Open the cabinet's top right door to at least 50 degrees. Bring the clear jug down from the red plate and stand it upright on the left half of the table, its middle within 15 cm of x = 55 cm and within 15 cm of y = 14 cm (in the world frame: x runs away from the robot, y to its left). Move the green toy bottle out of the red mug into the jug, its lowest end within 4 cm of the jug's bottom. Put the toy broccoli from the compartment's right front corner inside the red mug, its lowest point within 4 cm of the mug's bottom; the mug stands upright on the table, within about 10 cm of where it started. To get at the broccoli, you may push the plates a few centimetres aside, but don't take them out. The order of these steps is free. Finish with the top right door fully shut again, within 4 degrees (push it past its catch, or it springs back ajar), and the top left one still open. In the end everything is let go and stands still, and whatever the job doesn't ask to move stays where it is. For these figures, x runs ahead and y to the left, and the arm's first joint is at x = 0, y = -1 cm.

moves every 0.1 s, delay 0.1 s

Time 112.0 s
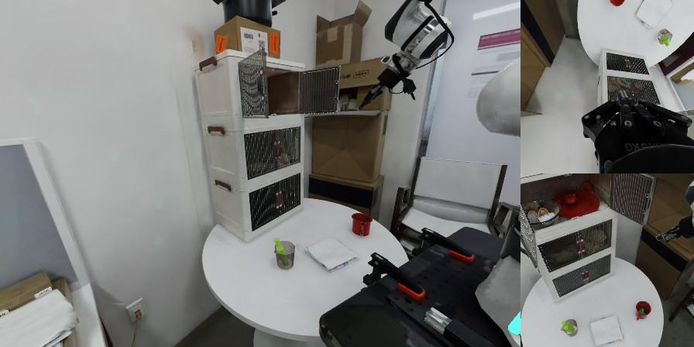C516 R607497480439571536446497416000e624424342

R494467563512485514500
R482471558510488511500
R474476551508492508500
R469480543507494506500
R470481535506496504500
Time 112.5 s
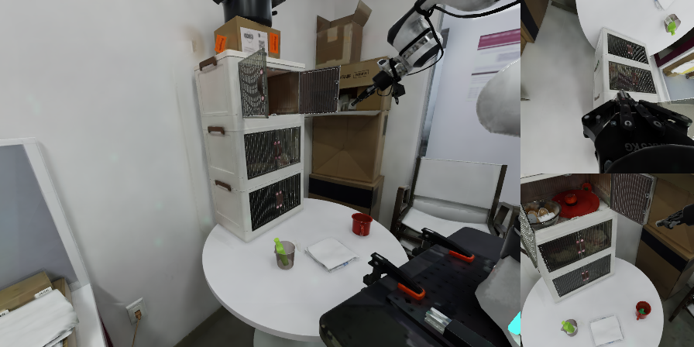C516 R602493494427561532458498409000e633435356

R474481529504498503500
R480482525503500503500
R484483523503501503500
R487485521503501503500
R489486521503501502500
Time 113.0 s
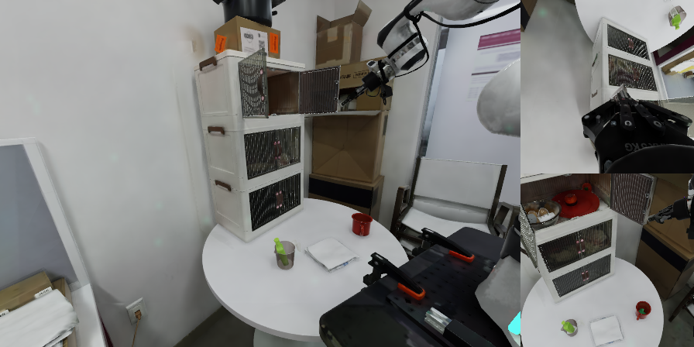C516 R594492498426560530461498408000e632438360

R489487521503501502500
R488487522504502502500
R488487522504502502500
R490487520504502502500
R493486518503502502500
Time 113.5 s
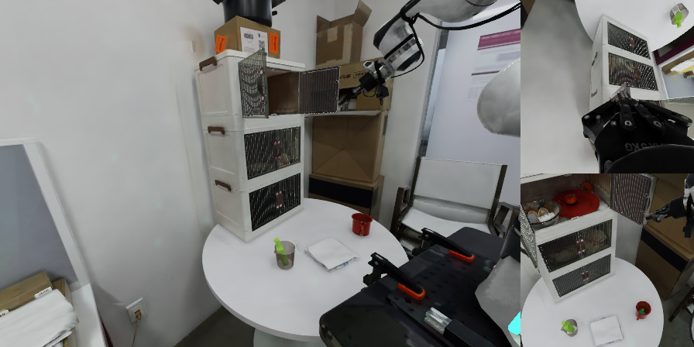C516 R591492499426560530461498408000e632439361

R495486518503502502500
R497486517503502502500
R497486517503501502500
R496487517503501502500
R497488516503501502500
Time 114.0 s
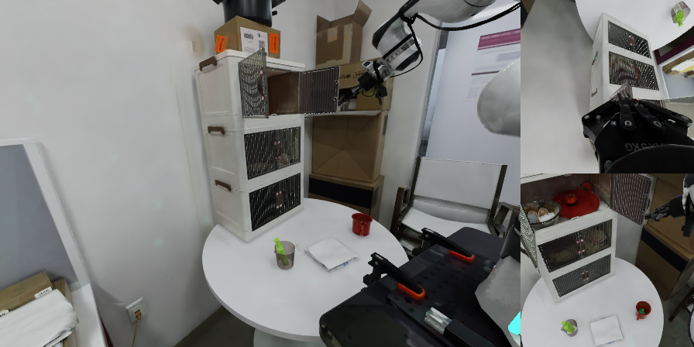C516 R590491500426559531461499408000e631439362

R498491512502501502500
R500494508
R502497503
R502499500
R501500498
